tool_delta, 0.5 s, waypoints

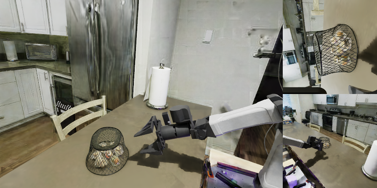R 22 384 472, -91 39 16, 38 92 -9, 74. Camera 499, 2 35 94, 100 -7 0

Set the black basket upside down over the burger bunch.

R505492499500502496500
